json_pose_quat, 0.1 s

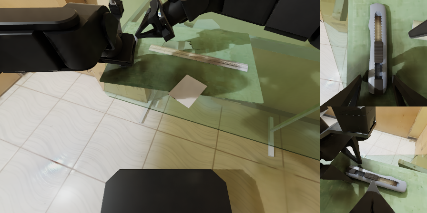R 600 86 61, -11 86 -50, 99 13 0, 0. L 545 135 18, 46 -8 -88, -17 -99 0, 49. Base. Camera 218 26 312, 50 0 -87, 0 -100 0
{"right": {"position": [0.600, 0.086, 0.061], "rotation": [0.378, -0.570, -0.650, -0.330], "gripper": 0.000}, "left": {"position": [0.545, 0.135, 0.018], "rotation": [0.020, 0.967, -0.081, 0.241], "gripper": 0.049}, "base": [0.000, 0.000, 0.000]}

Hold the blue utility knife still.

{"right": {"position": [0.597, 0.087, 0.059], "rotation": [0.379, -0.569, -0.652, -0.328]}, "left": {"rotation": [0.020, 0.967, -0.080, 0.242], "gripper": 0.050}}
